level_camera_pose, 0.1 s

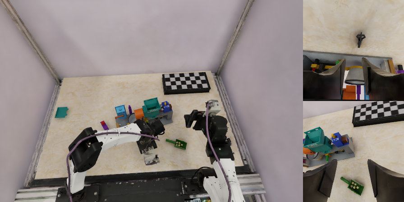R 201 757 427, -26 29 92, 94 29 17, 70. L -43 921 377, 1 99 13, -93 6 -37, 39. Camera 983, 0 83 56, 100 0 0
R550689357474529592594529517070 L489730344501599513407506463039

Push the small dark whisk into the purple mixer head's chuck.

R550689357474529592594530517071 L488730342497599510405500467038
